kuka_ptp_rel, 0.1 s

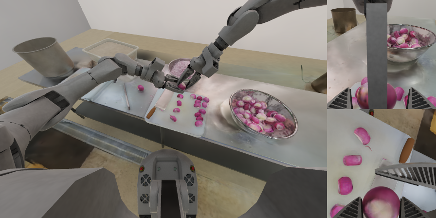R joints 70 -43 -137 -85 -9 55 20, 510 -86 222, 1 50 -87, 1 87 50, 50. L joints 4 47 54 -95 -41 17 -57, 508 -76 214, -2 -91 -42, -100 2 0, 77. Base. Head 0 54. Camera 51 26 626, 58 0 -81, 0 -100 -1

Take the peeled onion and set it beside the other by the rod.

R: GRIP(44.3)
L: PTP_REL {A1 -0.04, A2 -0.20, A3 -0.14, A4 0.21, A5 0.10, A6 0.18, A7 0.00}
L: GRIP(78.0)
